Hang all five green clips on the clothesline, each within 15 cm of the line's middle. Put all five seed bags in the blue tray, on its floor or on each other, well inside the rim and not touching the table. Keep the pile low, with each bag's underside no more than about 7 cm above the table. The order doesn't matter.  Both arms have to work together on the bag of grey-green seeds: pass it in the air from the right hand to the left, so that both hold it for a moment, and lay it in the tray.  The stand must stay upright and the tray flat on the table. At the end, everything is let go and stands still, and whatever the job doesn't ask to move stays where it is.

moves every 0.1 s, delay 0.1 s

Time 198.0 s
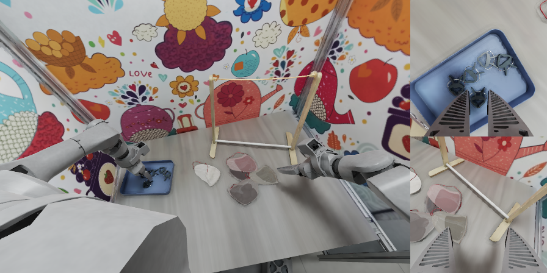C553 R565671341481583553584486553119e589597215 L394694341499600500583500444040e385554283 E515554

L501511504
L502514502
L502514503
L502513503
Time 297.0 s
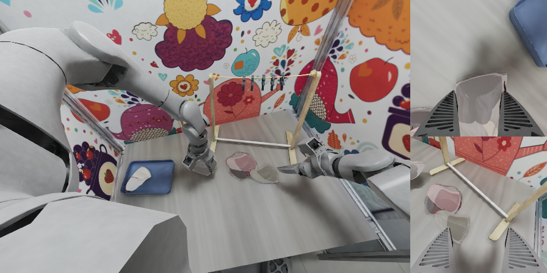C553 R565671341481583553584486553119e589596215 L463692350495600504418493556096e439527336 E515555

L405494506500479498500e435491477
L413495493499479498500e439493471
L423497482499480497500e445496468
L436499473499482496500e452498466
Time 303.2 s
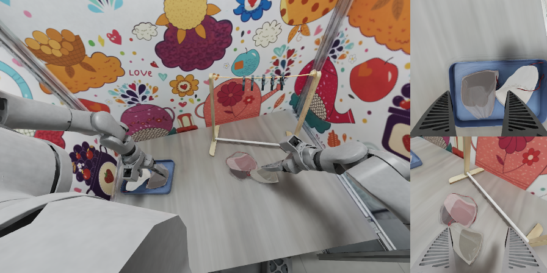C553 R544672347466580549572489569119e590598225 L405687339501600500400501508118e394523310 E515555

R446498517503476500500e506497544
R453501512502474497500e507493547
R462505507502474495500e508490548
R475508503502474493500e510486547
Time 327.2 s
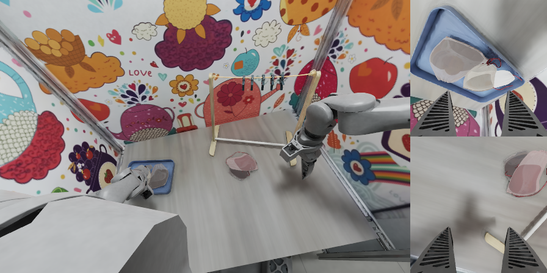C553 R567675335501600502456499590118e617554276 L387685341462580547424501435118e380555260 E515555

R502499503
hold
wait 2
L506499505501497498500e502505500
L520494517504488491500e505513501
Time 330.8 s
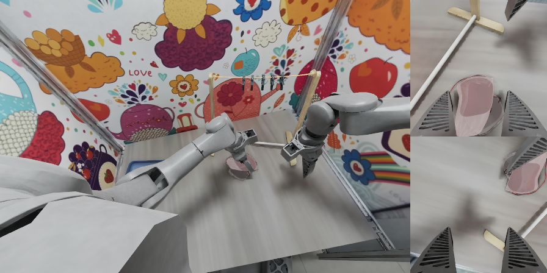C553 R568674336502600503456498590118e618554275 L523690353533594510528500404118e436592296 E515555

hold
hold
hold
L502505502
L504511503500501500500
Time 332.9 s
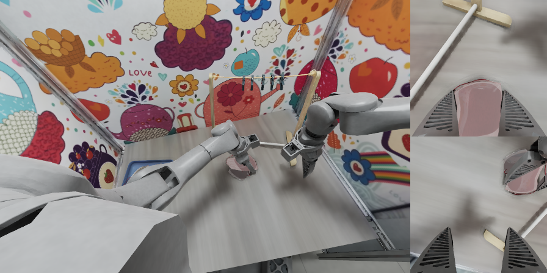C553 R568674336502600503456498590118e618554275 L527702356533594510527501404100e443593297 E515555

L500500500500500500488
L500500500500500500488
L500500500500500500494
L500500500500500500494
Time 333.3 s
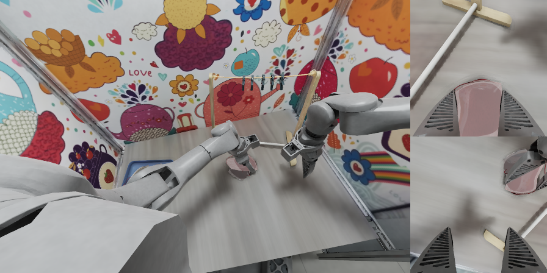C553 R568674336502600503456498590118e618554275 L527702356533594510527501404098e443593297 E515555

L500500500500500500494
L501500500500500500504
L501494500
L500488500
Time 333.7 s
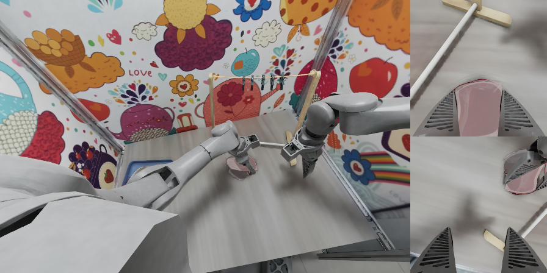C553 R568674336502600503456498590118e618554275 L527702356533594511527501404098e443593297 E515555

L499486498
L498486498
L499486498
L499485499
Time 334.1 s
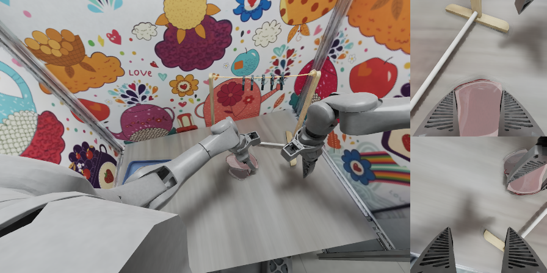C553 R568674336502600503456498590118e618554275 L527696356533594511527501404098e441593297 E515555

L500484500
L499487500
L499493500
L499498500e502501498
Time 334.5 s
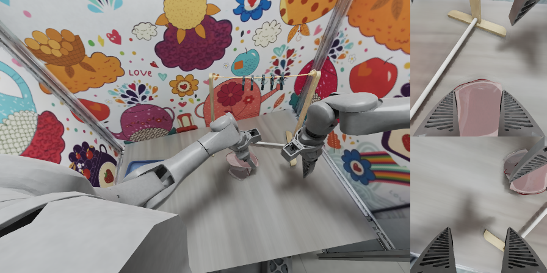C553 R568674336502600503456498590118e618554275 L527691356533594511527501404098e440592297 E515555

Le503502498
L502501495
L501501496
L501500497
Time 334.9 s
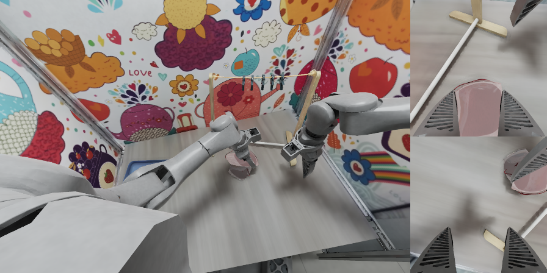C553 R568674336502600503456498590118e618554275 L527691357533594511527502404098e440592297 E515555

L501500498
hold
hold
hold
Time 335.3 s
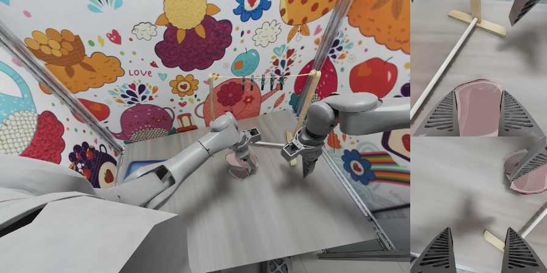C553 R568674336502600503456498590118e618554275 L527691356533594510527501404098e440592297 E515555

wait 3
L493502499499500499500e493500499
L474503498497501496500e474499493
L449502498496502493500e451496484
L427496496497503492500e433488477
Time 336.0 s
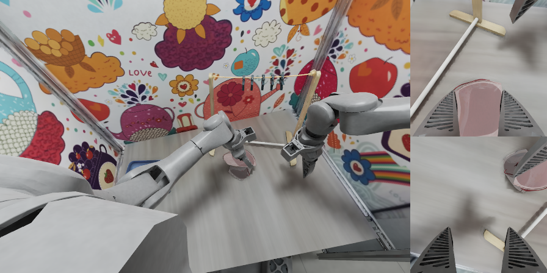C553 R568674336502600503456498590118e618554275 L521690356538592507527497404098e433591295 E515555

L414483495500507492500e424477472
L410467495503511494500e425466471
L418455490505514496500e433457474
L435451486506517498500e445454479
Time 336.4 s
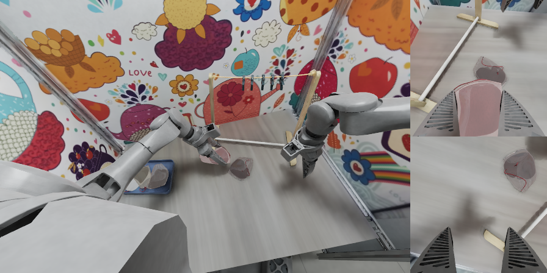C553 R568674336502600503456498590118e618554275 L486675357551586504514496401098e404580285 E515555

L453458484505516500500e461459486
L473473487503511501500e478472492
L489491491501505501500e491488496
L497499496
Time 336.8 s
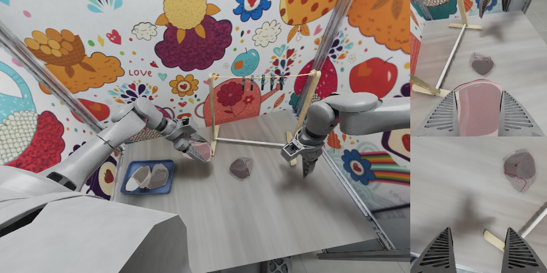C553 R568674336502600503456498590118e618554275 L474663353551586500499501400098e391568281 E515555

L500500498
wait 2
L487509497500499501500e496496496
L451532491498496504500e490488489
L406557485497491508500e484479483
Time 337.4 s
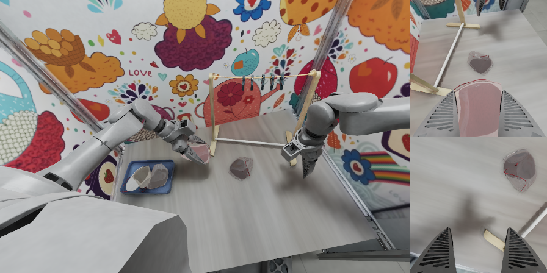C553 R568674336502600503456498590118e618554275 L469666352551586500499500400098e390566279 E515555

L374564476497488511500e481471481
L364553471498488512500e483468484
L378535474500490511500e487470490
L418518483501494508500e492480495
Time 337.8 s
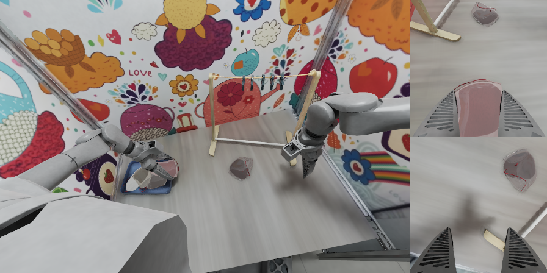C553 R568674336502600503456498590118e618554275 L423686345539592505515499401098e383556274 E515555

L463507492501498505500e497491498
L491501499
L499500502
L498501503
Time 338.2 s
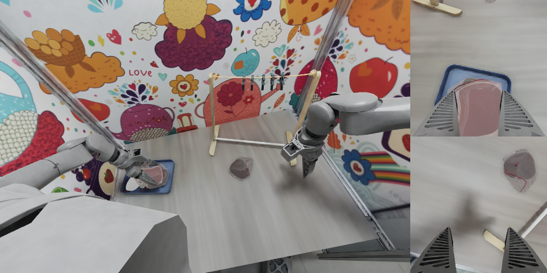C553 R568674336502600503456498590118e618554275 L408689341534594506518500402098e382552272 E515555

L498501503
L498500503
L499500503
hold
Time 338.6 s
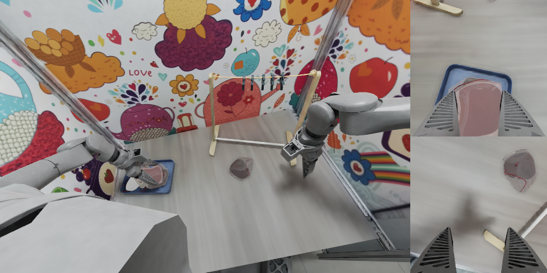C553 R568674336502600503456498590118e618554275 L408689341533594507518501402098e382552272 E515555

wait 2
L500506501
L501512501
L502511503
L502511505500500499500
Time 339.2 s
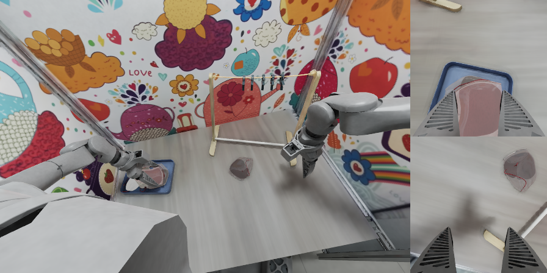C553 R568674336502600503456498590118e618554275 L408693341533594506518500402098e383554273 E515555

L502513504
L503510504
L503505501
L503501500
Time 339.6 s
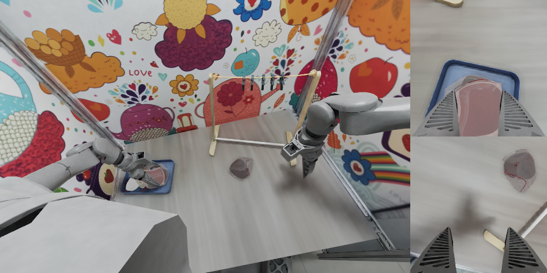C553 R568674336502600503456498590118e618554275 L408697343533594507519501402098e384558275 E515555

L502500498499500499516
L501500496499500499516
L502500496499501500511
L502500496
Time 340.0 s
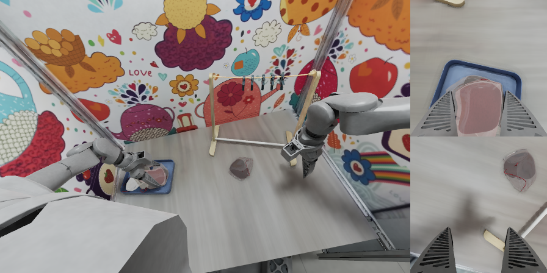C553 R568674336502600503456498590118e618554275 L408698343534594508519501402111e385559275 E515555

L500500496
L499500497
hold
L498494499
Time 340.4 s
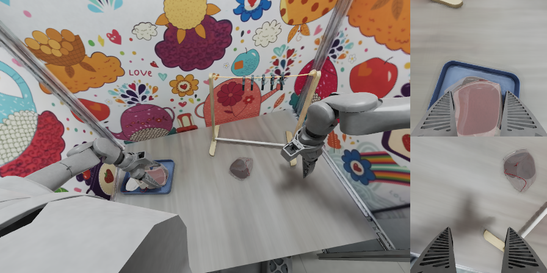C553 R568674336502600503456498590118e618554275 L408697342534594507519500402112e385558275 E515555

L496489499
L495487497
L495487496
L495487496
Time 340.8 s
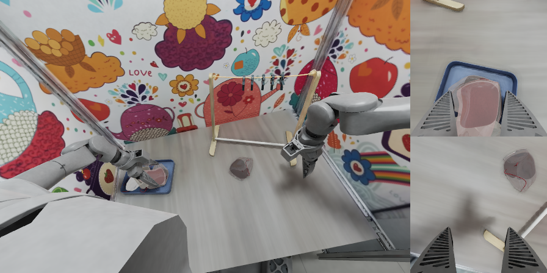C553 R568674336502600503456498590118e618554275 L407693343534594507519501402112e383555274 E515555

L496491496
L498491497500500500508
L500488498500500499508
L500487498500500500505
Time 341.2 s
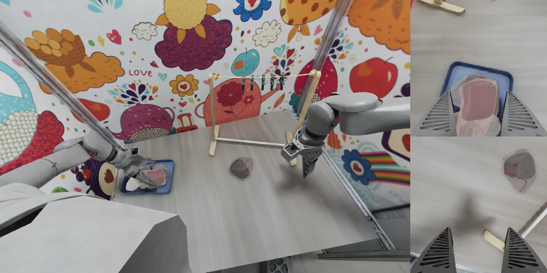C553 R568674336502600503456498590118e618554275 L405688342534594507519501402116e382551273 E515555

L501491497e497497492
L501497496e499503494
L502502496
hold
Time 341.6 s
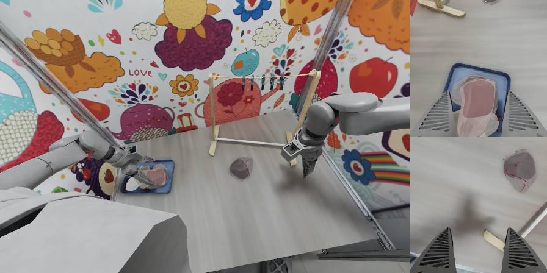C553 R568674336502600503456498590118e618554275 L405685342533594507519501402118e381550271 E515555

hold
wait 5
L509500500500503499500e501503502
L535502498501513497500e504509506
L569501499503526494500e508517513
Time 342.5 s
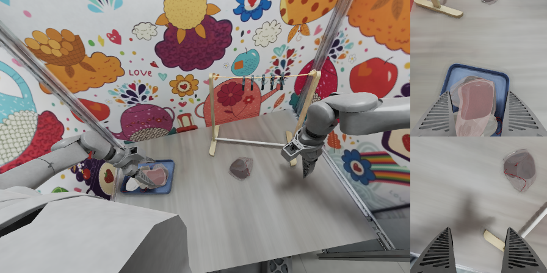C553 R568674336502600503456498590118e618554275 L410687340535594504511500401118e382553273 E515555

L595496500506538492500e513523520
L605489502509545492500e517525526
L603484502511549494500e520523532
L590481503513550496500e522518535
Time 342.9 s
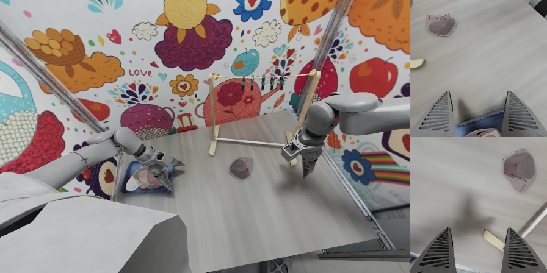C553 R568674336502600503456498590118e618554275 L443688334539591488459505409118e387560280 E515555

L572479507514545498500e521512535
L551481510512536499500e518507529
L530486510508522499500e512503520
L514491508504509499500e505500509
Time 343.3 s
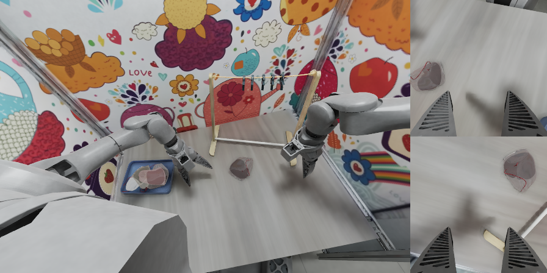C553 R568674336502600503456498590118e618554275 L467683333531593481417517447118e394565291 E515555

L504496503
L502498500
L502499499
L502499499
hold
L507503500501503500500e504504503
L524511500503510499500e515512512
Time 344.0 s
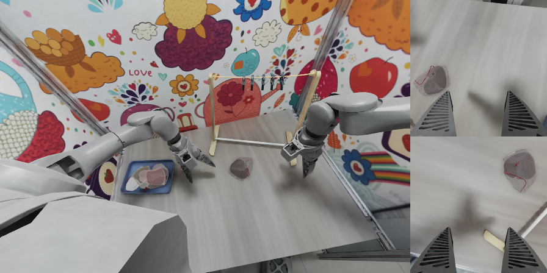C553 R568674336502600503456498590118e618554275 L469682334530594482414518452118e397566294 E515555

L547519502505519498500e532521524
L570520507508528497500e549523537
L584514512512536498500e564518546
L583505520515542501500e573506550
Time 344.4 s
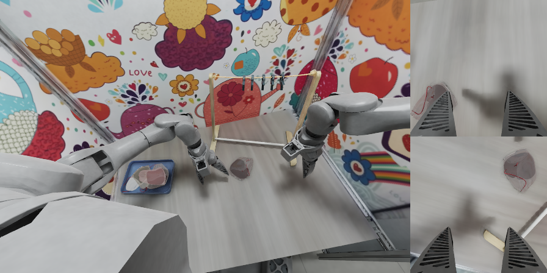C553 R568674336502600503456498590118e618554275 L486692332521596480403519485118e411573304 E515555

L572497527516544504500e577494548
L556489535516541506500e572484541
L540485535515532506500e558480530
L525487526510520504500e536484517
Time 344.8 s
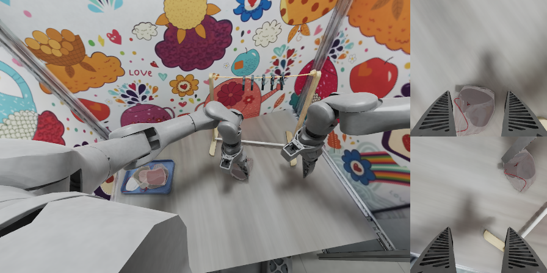C553 R568674336502600503456498590118e618554275 L508694340503600494411506546118e438572320 E515555

L513492513504507501500e516492507
L506497502
L503500499
L503500499
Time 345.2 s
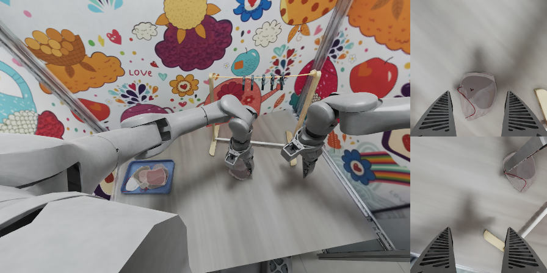C553 R568674336502600503456498590118e618554275 L512691346500600500417500556118e446568323 E515555

L503500499
L502500499
L502500499
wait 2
L501506500
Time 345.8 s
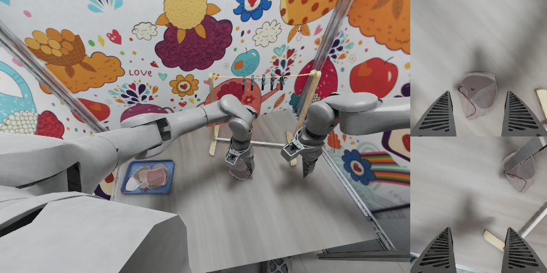C553 R568674336502600503456498590118e618554275 L512691345500600500417500556118e446568323 E515555

L501512501499501500500
L501514501
L501513501
L500508500
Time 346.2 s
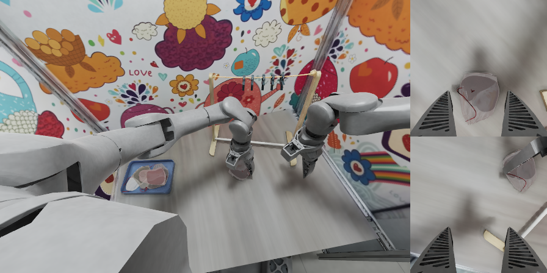C553 R568674336502600503456498590118e618554275 L513696346501600499417501556118e449568324 E515555

L500508500e504496503
L500512501e507496503
L501512505
L501513503
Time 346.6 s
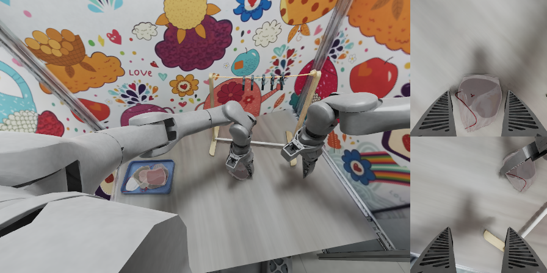C553 R568674336502600503456498590118e618554275 L513700345500600499418501557118e452568324 E515555

L500512501
L500506501
hold
L500500501501501500494
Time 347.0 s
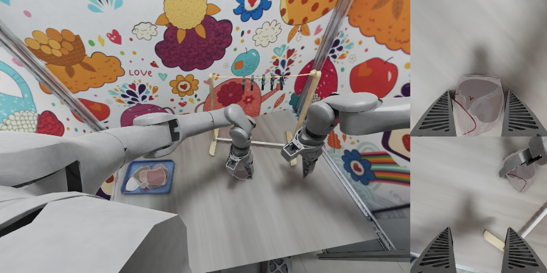C553 R568674336502600503456498590118e618554275 L513704346500600499417501556118e454568324 E515555

L500500501501501500494
L500501500500501500488
L499501500500500500488
L500500500500500500488
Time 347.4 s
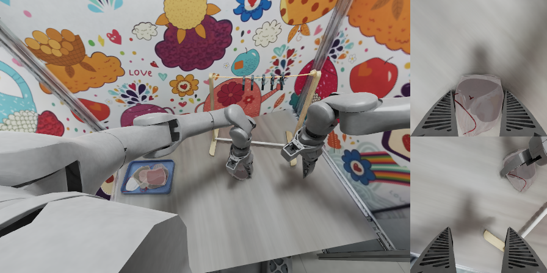C553 R568674336502600503456498590118e618554275 L513704346501600499418501557105e454568324 E515555

L501500499500500500488
L501500498500500500488
L501500498500500500488
L500500499500500500494
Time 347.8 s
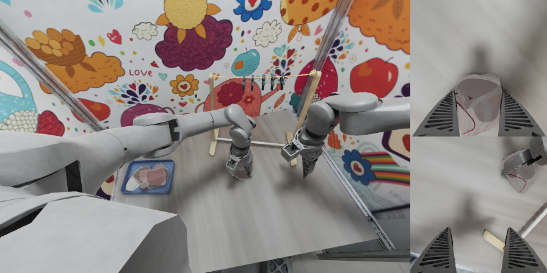C553 R568674336502600503456498590118e618554275 L513704346501600499418501557099e454568324 E515555

L499500500500500500494
L499500500500500500494
L499501500500500500504
L499495500
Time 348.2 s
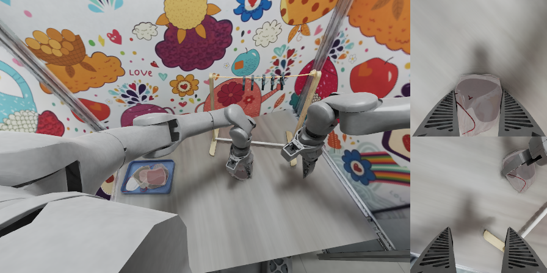C553 R568674336502600503456498590118e618554275 L513704346501600499418501557099e453568324 E515555

L499488500
L499485500
L498486499
L498486499
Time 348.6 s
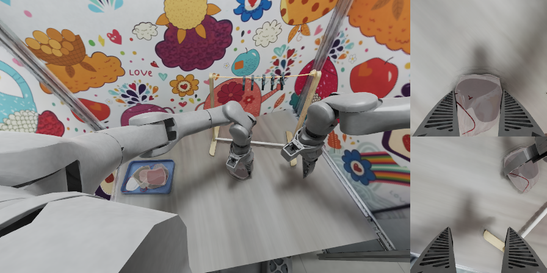C553 R568674336502600503456498590118e618554275 L513699346501600500417501556099e451568324 E515555

L498486500
L498486500
L499488501
L499494501
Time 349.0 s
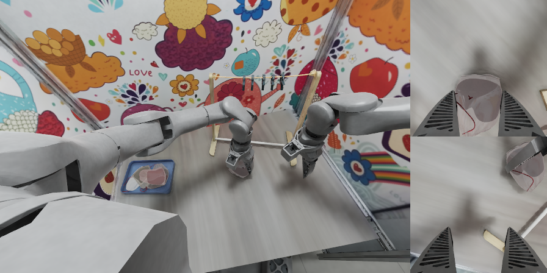C553 R568674336502600503456498590118e618554275 L513694345501600499417501556099e448567325 E515555

L499498502e501494504
L500498502e501494504
L503497505
L504498502
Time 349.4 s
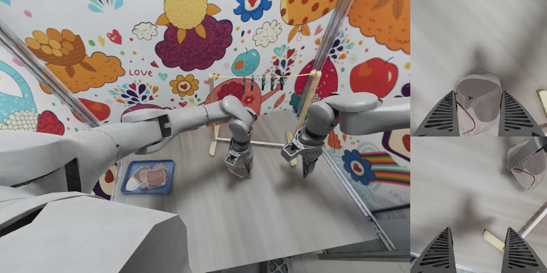C553 R568674336502600503456498590118e618554275 L512693345500600499418500557099e448566325 E515555

L503498501
hold
hold
hold
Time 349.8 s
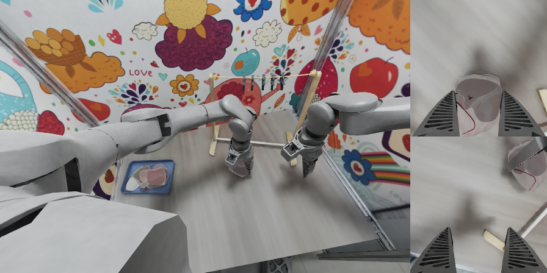C553 R568674336502600503456498590118e618554275 L513693346501600500418501557099e447566325 E515555

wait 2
L499501497499498499500e497502499
L496503492496492497500e485507495
L490505486493484494500e470513487
L476507483491477493500e455518479
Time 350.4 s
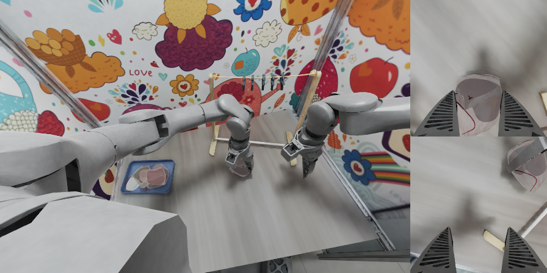C553 R568674336502600503456498590118e618554275 L514692345506600496414507550099e443567324 E515555

L459507486491471494500e444517471
L443506489491468497500e439513465
L429503494492468499500e438506460
L419499497493470501500e440497458
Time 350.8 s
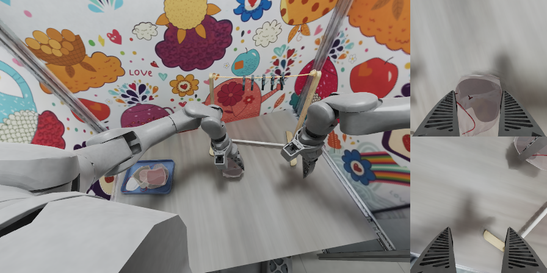C553 R568674336502600503456498590118e618554275 L501690344521597490403521509099e421571313 E515555

L414495496494473503500e445489460
L417491496496477505500e453483463
L427489494497482506500e462481470
L444490492498488506500e473483478
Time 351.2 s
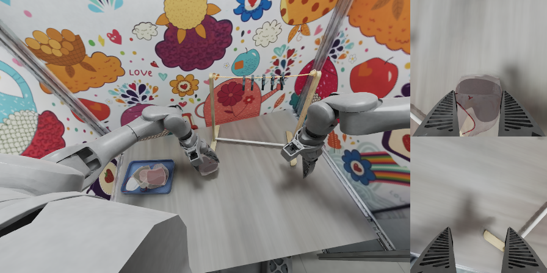C553 R568674336502600503456498590118e618554275 L472684347523597494406521472099e401567299 E515555

L464495492498494505500e485489487
L482500493498498503500e494496494
L493502495
L496502496
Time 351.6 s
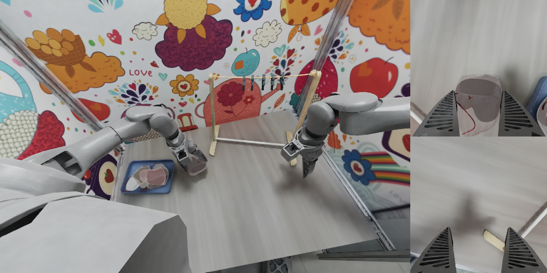C553 R568674336502600503456498590118e618554275 L461682346520598494408517464099e395563294 E515555

L496502496
L496502497
L496502497
L497501498
L498501498
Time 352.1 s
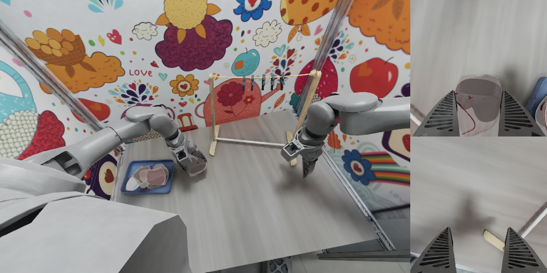C553 R568674336502600503456498590118e618554275 L460682346519598494408516464099e395563294 E515555

hold
hold
hold
L493502501500496500500e497499496
L473507503499487502500e492498488
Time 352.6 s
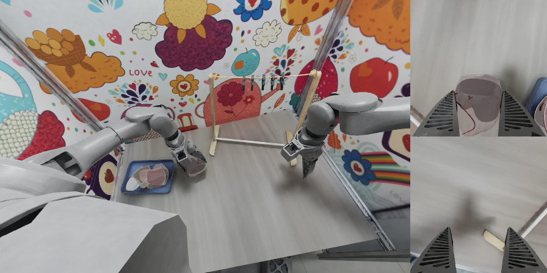C553 R568674336502600503456498590118e618554275 L459682346519598494409515462099e394562292 E515555

L446513503497475504500e486495478
L420518499497466506500e482492471
L400518494497462508500e480487467
L390515486497462510500e482484469
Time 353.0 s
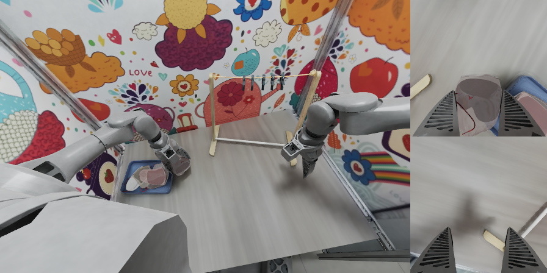C553 R568674336502600503456498590118e618554275 L435685349515599499429510431099e389560285 E515555

L394509484498466511500e485483473
L412504483499474510500e489485480
L444502487499484507500e493490488
L477502492500494503500e497495495
